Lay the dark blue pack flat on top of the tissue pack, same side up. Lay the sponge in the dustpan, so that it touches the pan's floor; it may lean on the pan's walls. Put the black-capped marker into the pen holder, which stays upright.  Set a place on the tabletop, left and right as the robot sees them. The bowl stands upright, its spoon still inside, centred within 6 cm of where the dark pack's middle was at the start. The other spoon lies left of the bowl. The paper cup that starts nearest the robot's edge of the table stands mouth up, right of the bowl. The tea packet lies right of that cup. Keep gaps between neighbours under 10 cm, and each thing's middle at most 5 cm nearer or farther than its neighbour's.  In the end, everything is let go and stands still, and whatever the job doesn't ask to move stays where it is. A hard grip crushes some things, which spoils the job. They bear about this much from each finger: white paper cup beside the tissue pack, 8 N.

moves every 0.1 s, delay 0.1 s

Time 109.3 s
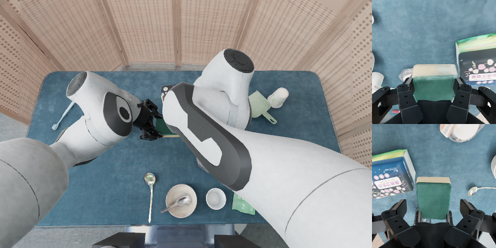C569 R498660313465594498502499400085e550549212 L481672313547588501497500600057e440549217

R488544502
R489541504
R493529505
R496519506503501499500
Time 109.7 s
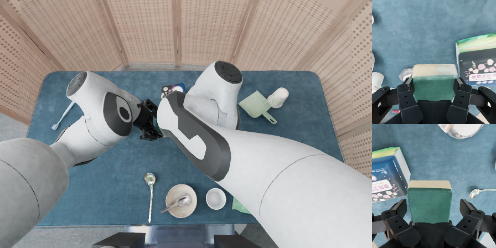C569 R495670312465594497503498400085e547551217 L481672313547588501497500600057e440549217

R498511506503501499500
R499507506503501499500
R499506506503501499500
R499506506503501499500
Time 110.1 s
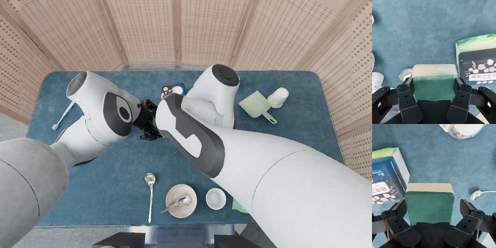C569 R494672312465594497503498400085e546551218 L481672313547588501497500600057e440549217

R499507504502500499460
R499507502501500499460
R500506500500500500460
R501503500500500500460
